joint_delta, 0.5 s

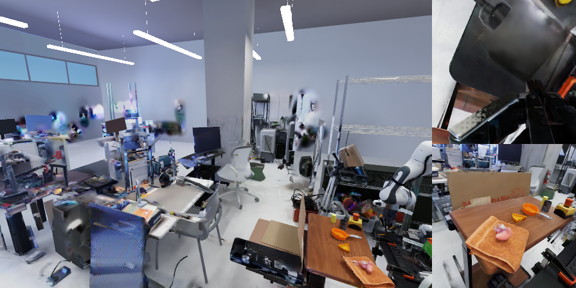R joints -9 12 -21 -156 34 158 -94, 298 -187 25, -2 17 -98, -51 85 16, 5. Camera 747 1379 888, 46 -86 -22, -88 -47 0

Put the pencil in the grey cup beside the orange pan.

R586434465582240356745496
